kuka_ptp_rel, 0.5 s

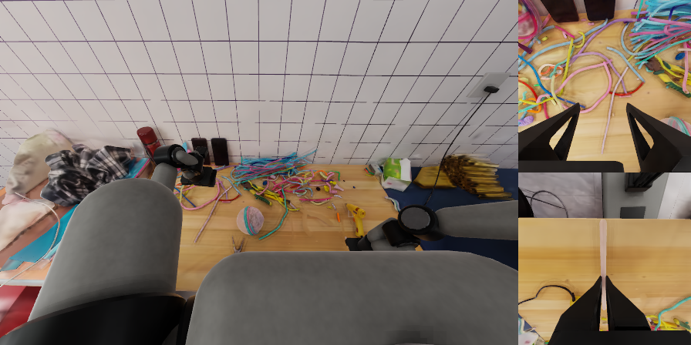R joints -64 73 -109 -115 -71 -21 -33, 232 -242 59, 0 1 -100, 2 100 1, 5. L joints 0 30 10 -122 51 89 20, 501 281 133, 41 -3 -91, -9 -100 -1, 74. Torso joints 665. Base. Camera 63 60 631, 70 0 -71, 0 -100 -1

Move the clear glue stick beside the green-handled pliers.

R: PTP_REL {A1 0.74, A2 -3.18, A3 -0.06, A4 -2.05, A5 3.31, A6 1.99, A7 -5.47}
R: GRIP(0.0)
L: GRIP(75.0)
